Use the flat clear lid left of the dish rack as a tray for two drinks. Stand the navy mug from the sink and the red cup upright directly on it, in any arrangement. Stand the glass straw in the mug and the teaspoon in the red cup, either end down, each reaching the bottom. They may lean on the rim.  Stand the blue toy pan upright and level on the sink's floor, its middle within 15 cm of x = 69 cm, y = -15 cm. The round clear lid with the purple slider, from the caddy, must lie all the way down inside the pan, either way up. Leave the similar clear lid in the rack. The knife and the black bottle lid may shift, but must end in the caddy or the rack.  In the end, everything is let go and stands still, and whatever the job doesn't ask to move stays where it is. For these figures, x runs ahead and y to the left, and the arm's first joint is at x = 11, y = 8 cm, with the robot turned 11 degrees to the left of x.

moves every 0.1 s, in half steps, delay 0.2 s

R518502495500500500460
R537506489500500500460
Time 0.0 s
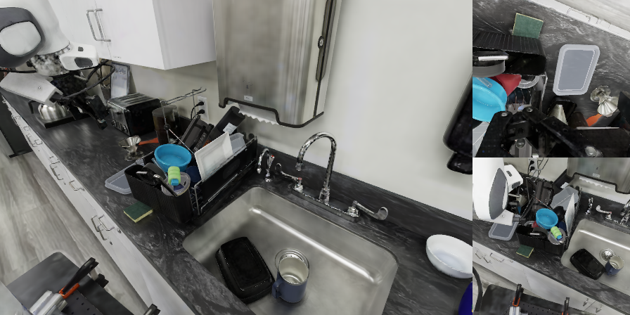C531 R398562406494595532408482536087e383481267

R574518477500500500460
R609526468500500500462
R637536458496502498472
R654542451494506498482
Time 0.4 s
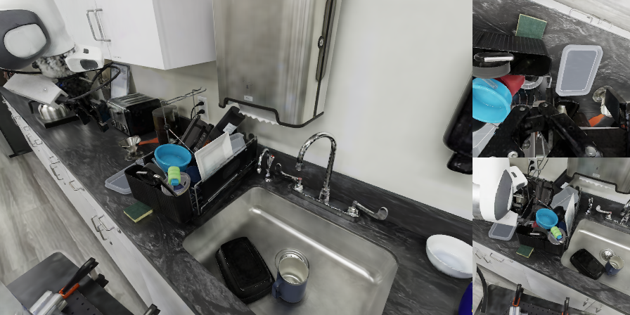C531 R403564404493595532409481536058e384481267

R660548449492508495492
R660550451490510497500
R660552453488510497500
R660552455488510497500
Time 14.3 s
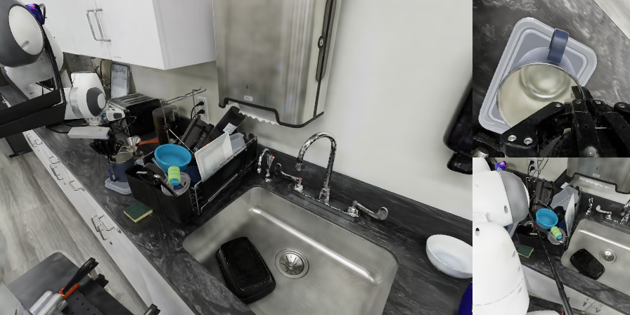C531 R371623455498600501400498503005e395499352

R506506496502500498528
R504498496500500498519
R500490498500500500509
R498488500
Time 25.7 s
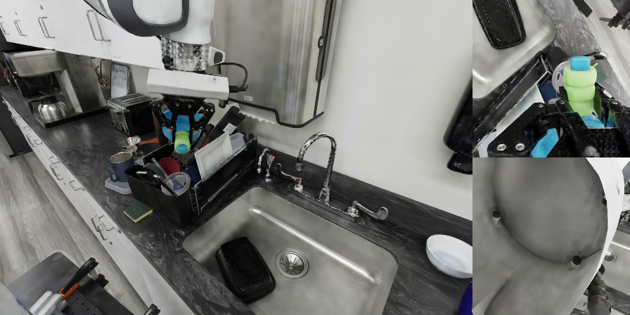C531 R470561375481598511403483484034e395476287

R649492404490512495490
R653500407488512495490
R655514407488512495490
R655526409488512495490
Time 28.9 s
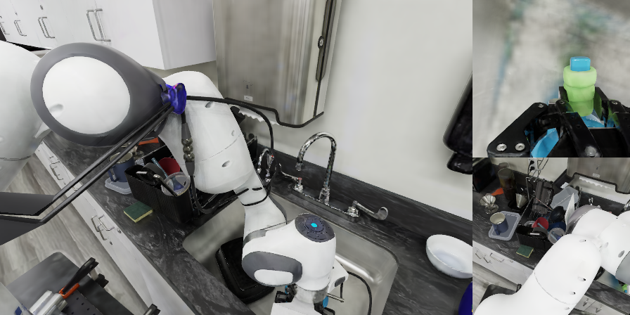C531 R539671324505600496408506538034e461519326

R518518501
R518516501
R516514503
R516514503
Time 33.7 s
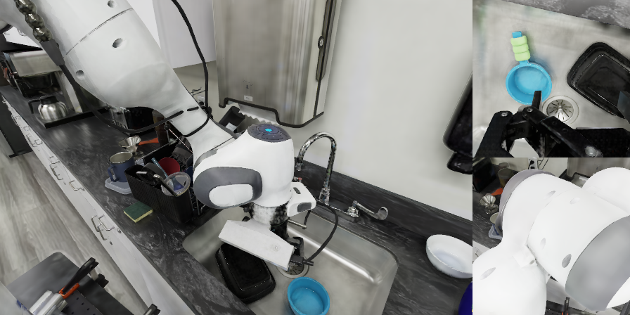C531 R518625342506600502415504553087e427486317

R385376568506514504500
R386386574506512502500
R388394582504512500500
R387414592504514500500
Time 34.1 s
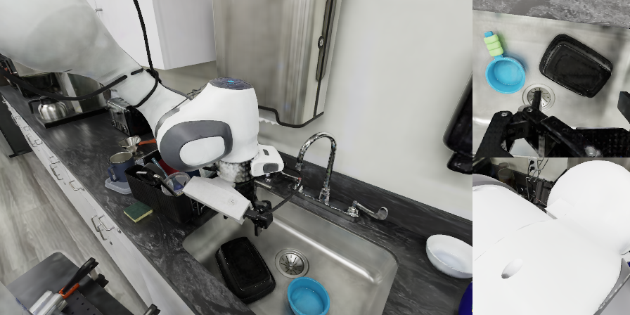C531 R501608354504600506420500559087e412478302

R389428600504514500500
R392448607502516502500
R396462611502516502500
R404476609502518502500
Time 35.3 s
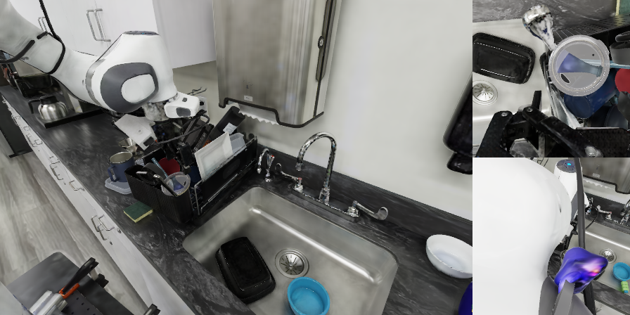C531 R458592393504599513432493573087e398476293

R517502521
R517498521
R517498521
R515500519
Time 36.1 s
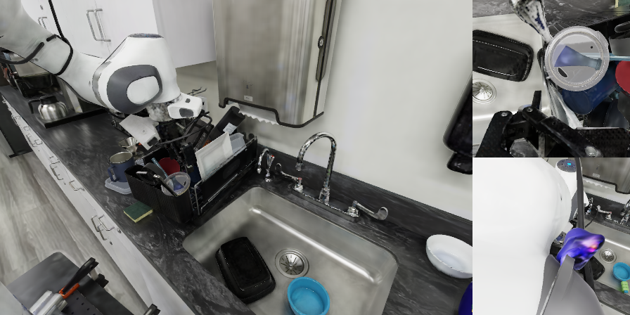C531 R460594396504599513433493574087e400476297

R498498498
R496496496
R496496496
R496496496
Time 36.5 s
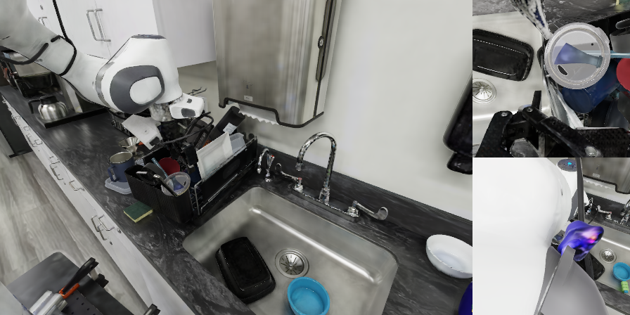C531 R461594396504599513433493574087e400476298

R496496496
R496496496
R496498496
R496498496
R496500496
R496502494
R496502494
R498502496
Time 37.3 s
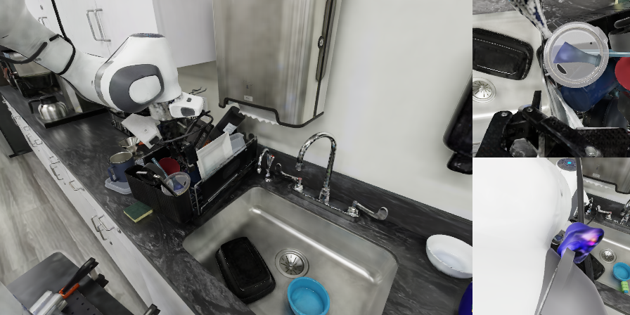C531 R461593396504599513433493574087e400476298

hold
hold
hold
hold
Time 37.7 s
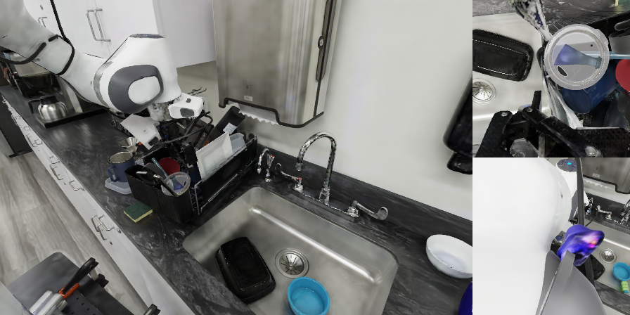C531 R460594396504599513433493574087e400476297

R500514502
R500528504502498502500
R501542508
R505552512
R509558517
R513560519
R513548517
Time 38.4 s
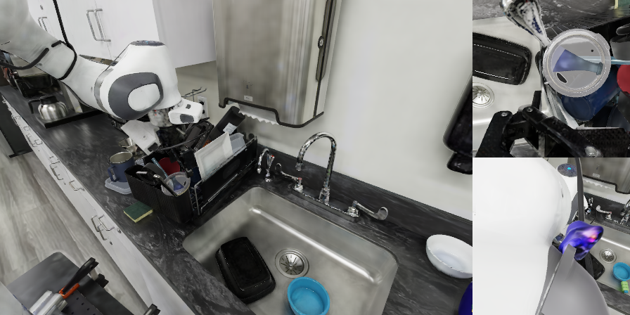C531 R459598396503599514434492575087e401476299

R511542513
R507536511
R507526509
R502522504
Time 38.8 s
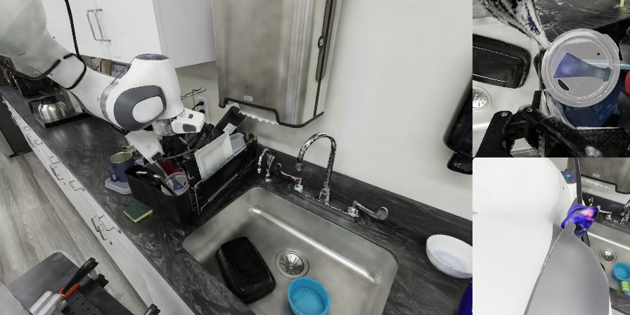C531 R459604397503599513434492575087e403477304

R498518500
R496516498
R492514495
R492512493
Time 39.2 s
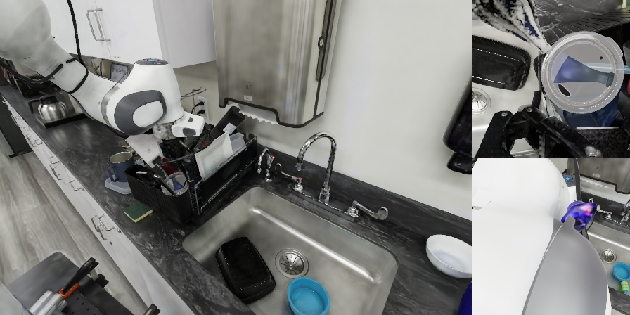C531 R459606396503599513434492575087e403477305

R494508496
R496506496
R498504496
R498504498
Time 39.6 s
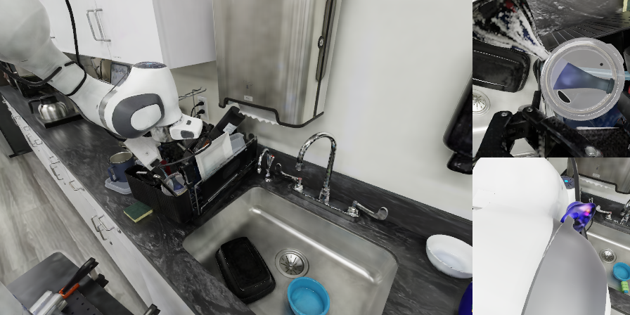C531 R458607396503599513434492574087e403477305

R500504498
R500504498
R498504498
R498504498500498500460
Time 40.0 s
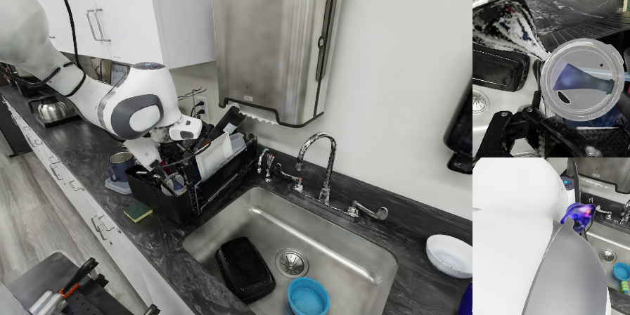C531 R458607396503599514433492574087e403477304

R500504496500500500460
R500504494498500500460
R502504496498500500460
R502504496498500500460
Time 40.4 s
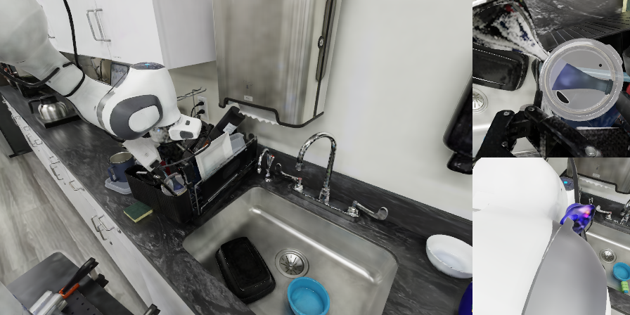C531 R457607396503599515432492573084e403477304

R502504496
R502504496
R502504496
R502504496
R502504496
R502504496
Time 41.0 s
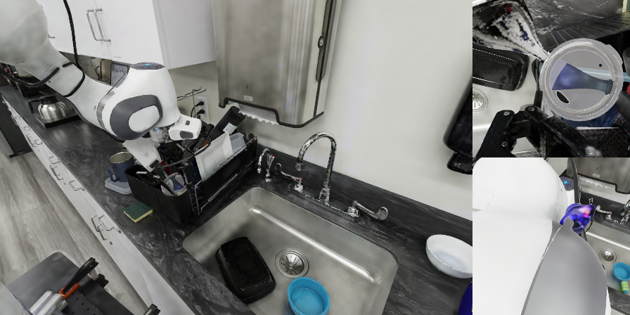C531 R457607396504599515432492573084e403477304

R502504496
R502504496
R502504496
R502504496
R502504496
R502504496
R502490498
R502478500
R504462502
R504446504
R504420506
R503396508
R516362505
R526338502500504496490
R566348479500504494490
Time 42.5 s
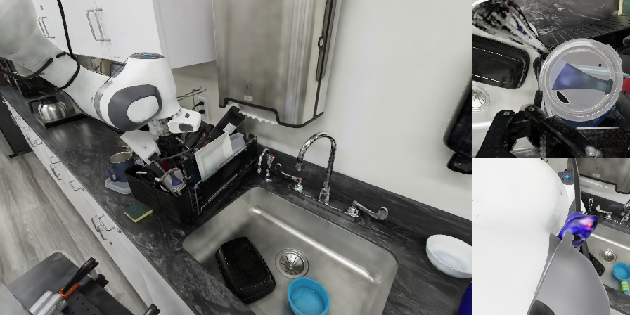C531 R458601395502599514432492572084e401476300

R599368459499506492490
R629406441499504492490
R647436432496502494490
R653466431496502494490
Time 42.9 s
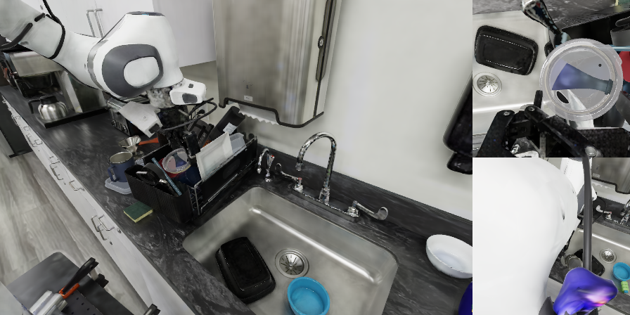C531 R466582391505599514432493573084e397476291

R655484433496500494490
R653516439496500494490
R650540447496500494490
R647566456496500494490
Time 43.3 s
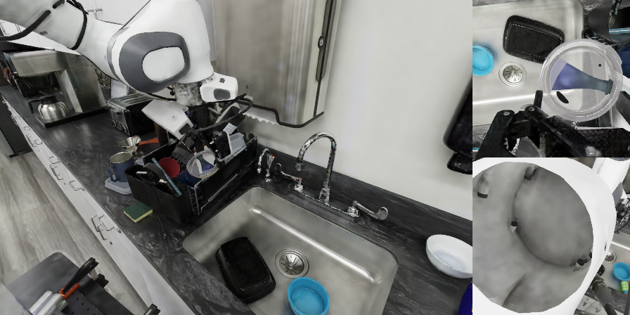C531 R486579378507599514433494574084e399476290

R643586466498500494490
R636600472499500492490
R634610475499500492490
R628616477499500490490
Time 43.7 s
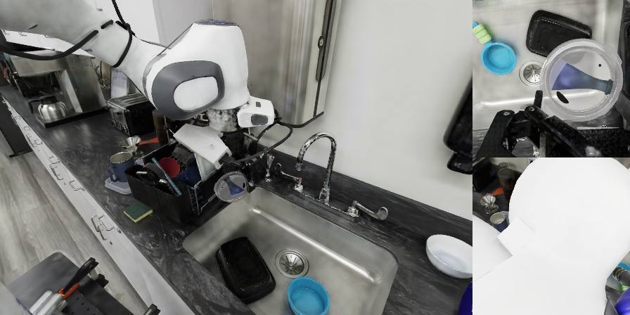C531 R504590366508599513433496574084e407477298

R628620479497502488490
R626624481497502488490
R622628483497500488490
R619632486499500488490
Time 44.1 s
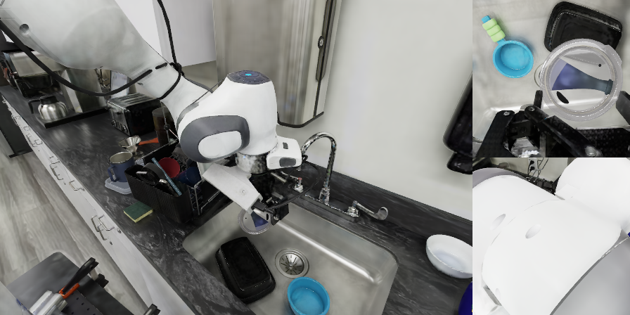C531 R517609358511599512434498575084e420481311

R617636488499500488490
R615638492499500488490
R615640494499498488490
R610634500501498488490
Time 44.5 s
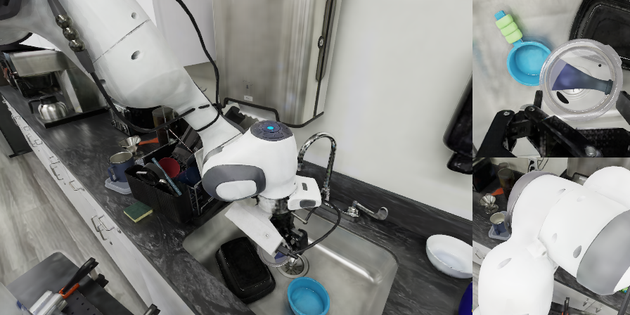C531 R529630351514599510435501576084e434491322

R604628501501500488490
R594608507503500490490
R585588512503500490490
R573558521505498490490
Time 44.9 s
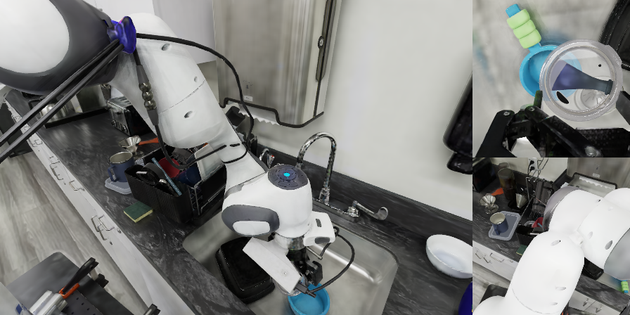C531 R539651345516598508435504576084e449505327

R564536527505498490490
R552514530505500490490
R544500531505500492490
R538492531505500492490
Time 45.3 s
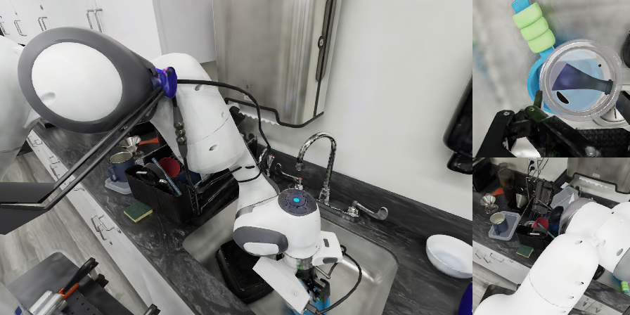C531 R544662343517598508435505576084e457515327

R534488530503498492490
R532488528503498492490
R530490528502498494490
R526492524502500494490
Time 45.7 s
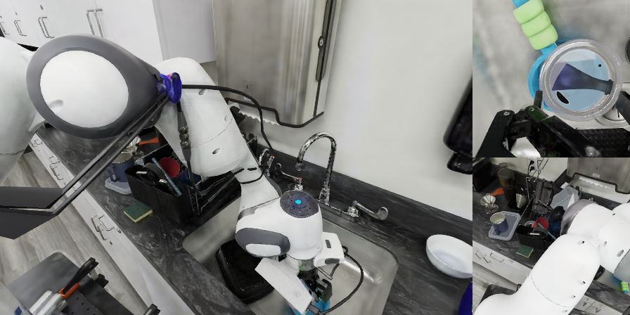C531 R546663344518598509435505576084e458516327

R519498517
R509502509
R502504502
hold
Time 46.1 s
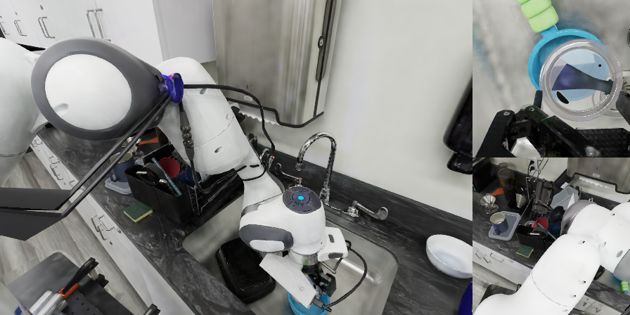C531 R549661347520597510435505576084e458517327

R498500496
R498496496
R498496496
R498496496
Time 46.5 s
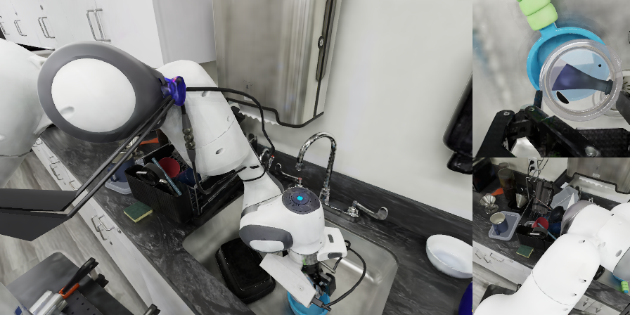C531 R549662348520597510435506576084e459518328

R498496496
R498496498
R498496500
R496496500
R496496500
R496496500
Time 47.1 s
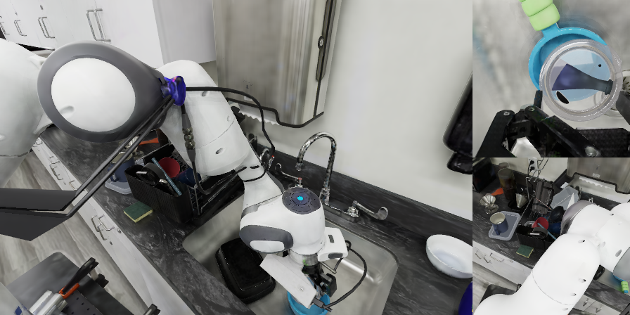C531 R550662347521597510435506576084e459518328

R496498500
R496498500
R496498500
R496498500
R506510502
R516524505500500502490
R522540506
R526552508
R526554506
R524556506
R522550504
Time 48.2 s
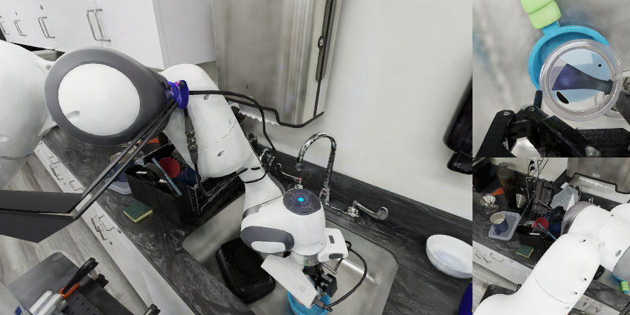C531 R550664348521597509435507575084e459520329

R520546503
R520542503
R518536503
R518536505
